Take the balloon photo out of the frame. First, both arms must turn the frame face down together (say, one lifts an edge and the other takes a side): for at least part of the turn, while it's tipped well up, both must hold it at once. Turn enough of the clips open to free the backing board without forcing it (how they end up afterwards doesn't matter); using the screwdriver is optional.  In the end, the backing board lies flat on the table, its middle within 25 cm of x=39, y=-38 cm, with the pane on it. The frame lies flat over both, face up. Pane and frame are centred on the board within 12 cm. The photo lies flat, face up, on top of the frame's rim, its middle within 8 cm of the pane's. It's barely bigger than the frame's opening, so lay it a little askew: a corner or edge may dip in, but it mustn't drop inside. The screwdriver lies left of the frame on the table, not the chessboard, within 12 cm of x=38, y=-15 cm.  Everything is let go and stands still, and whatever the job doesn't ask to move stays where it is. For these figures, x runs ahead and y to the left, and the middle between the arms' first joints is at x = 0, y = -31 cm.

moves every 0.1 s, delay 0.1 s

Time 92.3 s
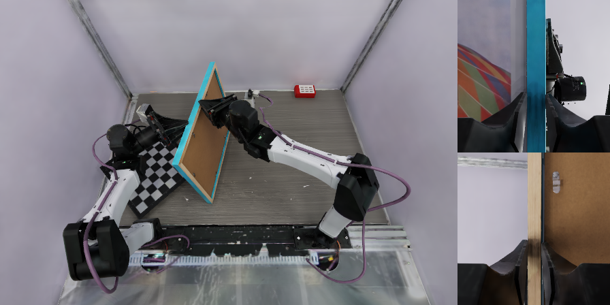C561 R474630370447507585512599499038 L465634350581492558489401503020

R533503496496504499500 L498500504499497498490
R537486492507502497500 L498500504499497499490
R535466489519499496500 L498501504499496499490
R517484472528490484490 L498501504499497499490
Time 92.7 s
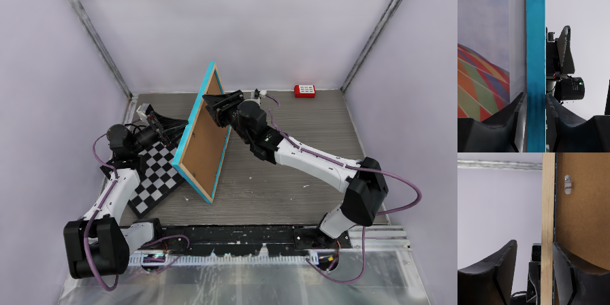C561 R482623367447499585507600506040 L465634350582492557488401503020

R501517456533483471490 L498501504499497499490
R490551448534478459493 L498501504499497499490
R485560448536475454500 L498501503499497499490
R482556451537472454500 L498501503499497499490
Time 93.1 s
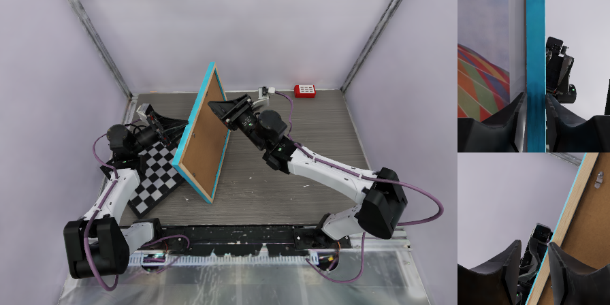C561 R482627353428487568528584546030 L465634350581492557488401503020

R484552454538470454500 L498500503
R487546462538470457500 L499500503
R490545470536471459500 L499500503
R492534483531476466500 L499500503
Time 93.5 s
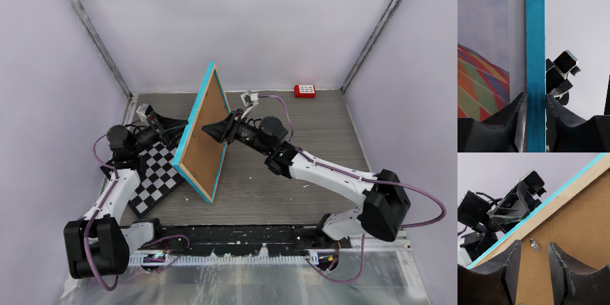C561 R478634343410492543533552579030 L464634350581492558488401503020

R492519495527481473500 L499500503
R493513503519487480500 L499500503
R494516506511492484500 L499500502
R498524505503497486500 L499500502
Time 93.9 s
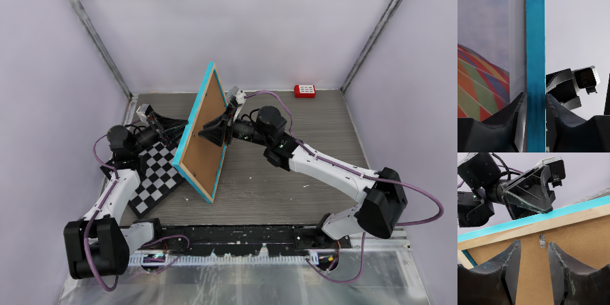C561 R475629341403493524522521595030 L464634351580492559487401503020

R500528505498500488500
R501528506495501489500
R501527506494502490500
R501527507494503490500
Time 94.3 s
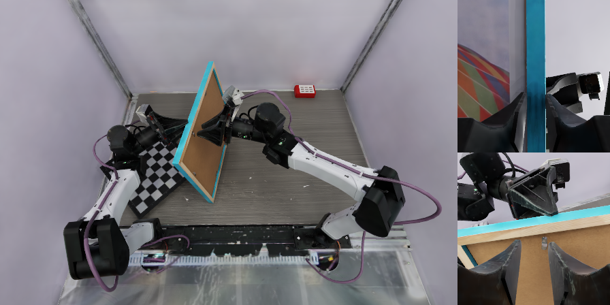C561 R474629340403494522521518596030 L464634351580492560487401503020

R502526507493503490500
R502525507493503491500
R502521506494503492500
R502516504495502494500
